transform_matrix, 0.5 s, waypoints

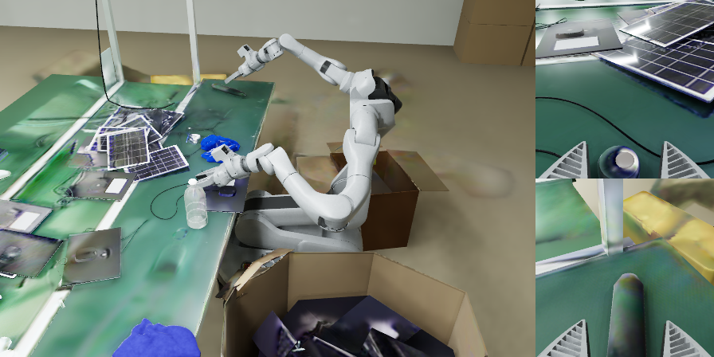R 637 -638 83, 70 -35 -63, -45 -89 0, 64. L 602 216 23, 85 -16 -50, -19 -98 0, 61. Camera 129 1623 1037, 11 -82 -56, -99 -14 0
right matrix: 0.561 -0.448 0.696 0.637 -0.279 -0.894 -0.350 -0.638 0.779 0.002 -0.627 0.083; gripper: 0.064
left matrix: 0.493 -0.187 0.850 0.602 -0.090 -0.982 -0.164 0.216 0.866 0.004 -0.501 0.023; gripper: 0.061

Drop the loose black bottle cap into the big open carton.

right matrix: 0.561 -0.451 0.694 0.630 -0.279 -0.892 -0.354 -0.636 0.779 0.005 -0.626 0.092; gripper: 0.066
left matrix: 0.495 -0.184 0.849 0.603 -0.089 -0.983 -0.160 0.219 0.864 0.004 -0.503 0.021; gripper: 0.029
